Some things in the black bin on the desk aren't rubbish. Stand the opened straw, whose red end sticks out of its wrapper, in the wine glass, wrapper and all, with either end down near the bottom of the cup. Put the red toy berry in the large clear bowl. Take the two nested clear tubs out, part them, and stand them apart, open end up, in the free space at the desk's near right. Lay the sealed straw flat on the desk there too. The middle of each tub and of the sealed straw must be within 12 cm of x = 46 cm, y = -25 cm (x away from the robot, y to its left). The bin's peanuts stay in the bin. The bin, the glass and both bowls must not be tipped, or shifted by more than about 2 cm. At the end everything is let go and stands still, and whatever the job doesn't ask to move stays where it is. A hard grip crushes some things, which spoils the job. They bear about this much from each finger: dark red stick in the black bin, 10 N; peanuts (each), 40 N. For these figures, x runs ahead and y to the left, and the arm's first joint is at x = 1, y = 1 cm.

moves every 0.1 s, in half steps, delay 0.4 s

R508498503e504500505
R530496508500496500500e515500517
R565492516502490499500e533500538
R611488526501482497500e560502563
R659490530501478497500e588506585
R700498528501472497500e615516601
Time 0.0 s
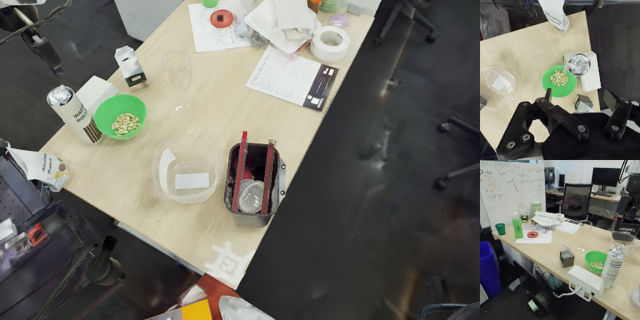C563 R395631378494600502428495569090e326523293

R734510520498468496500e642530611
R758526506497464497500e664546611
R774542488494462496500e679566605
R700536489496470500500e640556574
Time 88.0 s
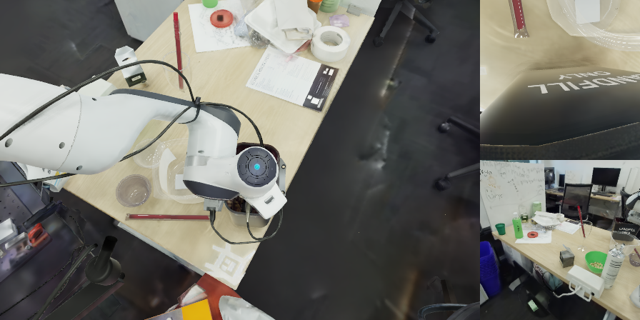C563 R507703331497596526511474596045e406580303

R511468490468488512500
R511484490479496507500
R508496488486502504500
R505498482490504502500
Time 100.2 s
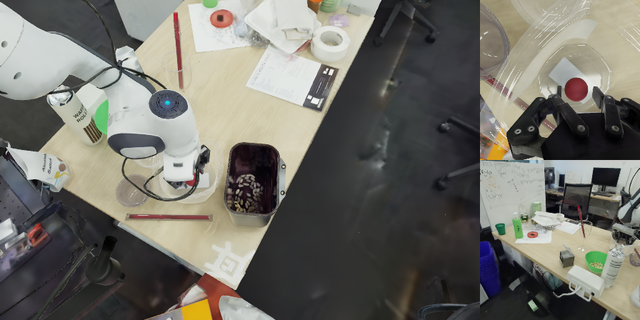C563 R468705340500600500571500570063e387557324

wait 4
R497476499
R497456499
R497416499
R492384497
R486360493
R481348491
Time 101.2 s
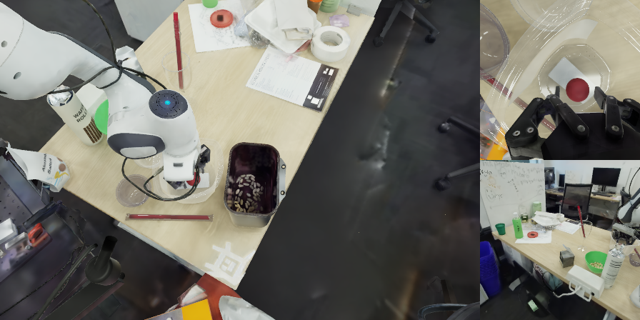C563 R468704340500600500571500570063e386555323

R477346489495500503500
R476350487495500503500
R475370485493502503500
R475388485493504503500
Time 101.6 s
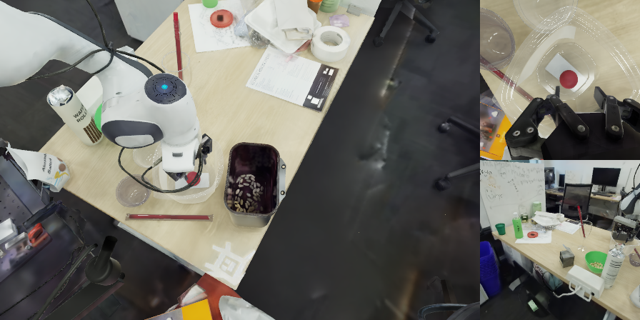C563 R470687342501600503571498570063e380548321

R478430486493504503500
R482464484492506502500
R484488485490506502500
R486500484490504502500
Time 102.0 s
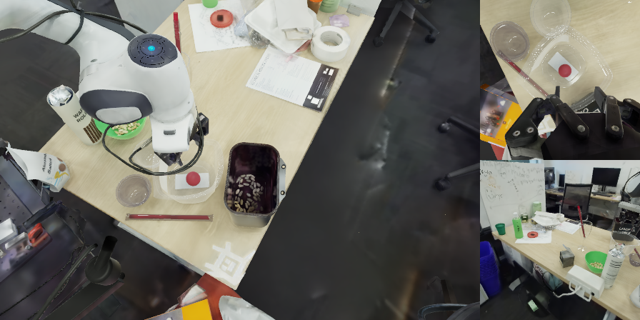C563 R470666342501600503570497571063e372539316

R488500488490504502500
R491498486492504502500
R493496490494504501500
R495496494
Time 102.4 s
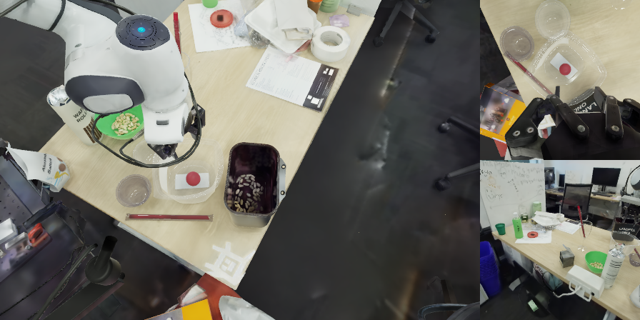C563 R468662341500600503570497571063e368536315

R497496497
R497496499
hold
hold
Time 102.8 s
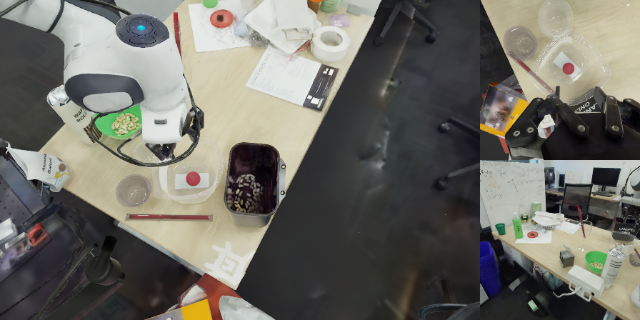C563 R468662340500600500571500570063e368536315

hold
hold
hold
hold
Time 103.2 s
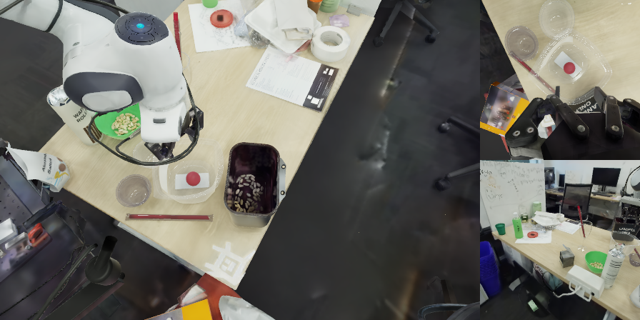C563 R467662340500600500572500570063e368536315

hold
hold
hold
hold
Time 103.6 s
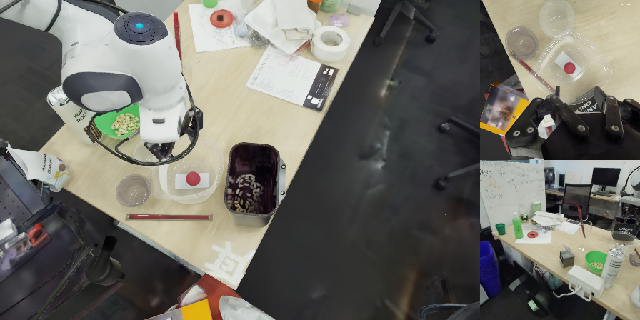C563 R467662340500600500572500570063e367536315

hold
hold
hold
hold
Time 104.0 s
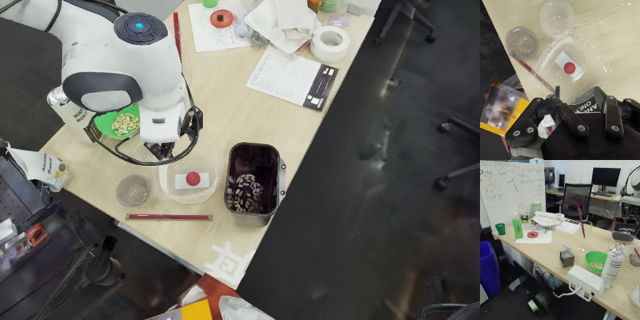C563 R467662340500600500572500570063e367536315

hold
hold
hold
hold
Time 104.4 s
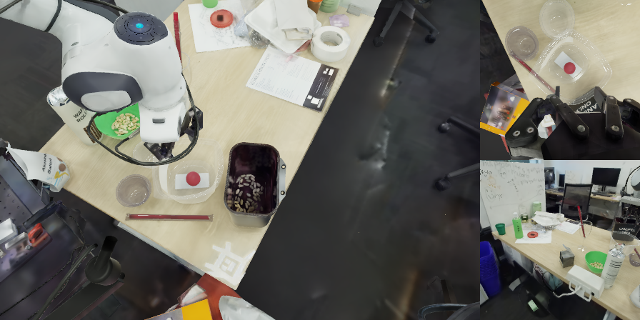C563 R467662340500600500572500570063e367536315

done
